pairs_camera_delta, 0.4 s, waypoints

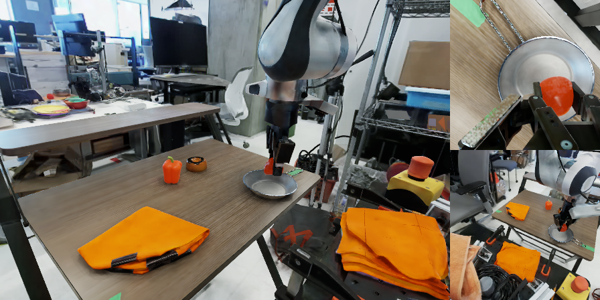R 124 43 628, -4 93 36, 7 36 -93, 37. Camera 331, 5 -93 -37

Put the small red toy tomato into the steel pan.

position x=-6 y=+0 z=+3 rotation rx=+0.0 ry=-0.2 rz=+0.3 grip=-37
